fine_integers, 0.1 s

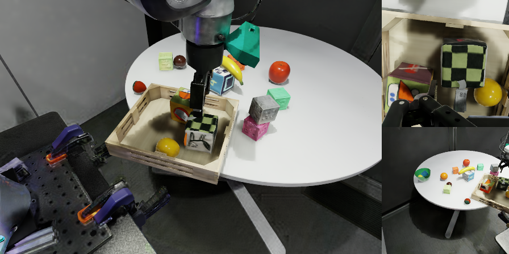R 461 -73 144, -1 0 -100, -81 -59 0, 88. Camera 156 -381 498, 47 53 -70, 75 -66 0
46150,-7281,14378,28018,-14204,-102,8820

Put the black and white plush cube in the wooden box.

done
